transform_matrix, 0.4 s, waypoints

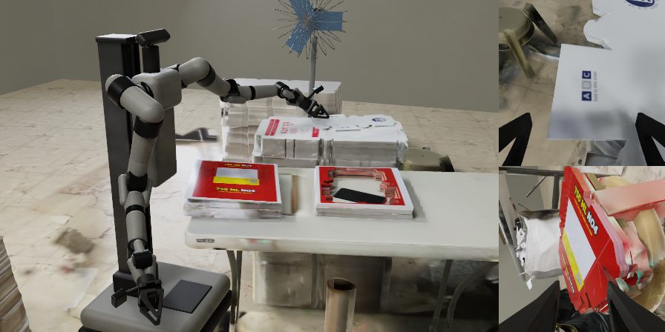R 277 -559 -189, 63 -68 -38, -27 26 -93, 40. L 462 745 98, 78 37 -51, 46 -89 5, 89. Camera 947 -1660 726, -32 88 -34, 94 34 0
right matrix: -0.728 -0.269 0.630 0.277 -0.685 0.263 -0.680 -0.559 0.017 -0.927 -0.375 -0.189; gripper: 0.040
left matrix: 0.430 0.460 0.777 0.462 0.276 -0.886 0.372 0.745 0.860 0.054 -0.508 0.098; gripper: 0.089

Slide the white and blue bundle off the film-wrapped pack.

right matrix: -0.728 -0.270 0.630 0.277 -0.685 0.263 -0.680 -0.559 0.018 -0.926 -0.376 -0.189
left matrix: 0.445 0.443 0.778 0.467 0.284 -0.894 0.347 0.730 0.849 0.066 -0.523 0.084; gripper: 0.090
